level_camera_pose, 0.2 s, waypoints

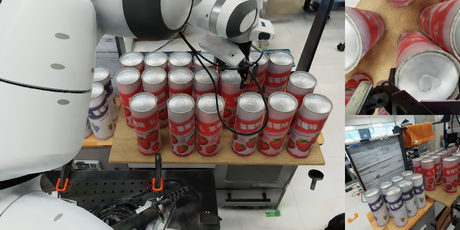R 164 657 723, -1 100 0, -68 0 74, 79. Camera 908, -3 75 67, 100 4 0
R541664431499600500432500574079

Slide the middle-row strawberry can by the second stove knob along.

R541664431499600500432500574089
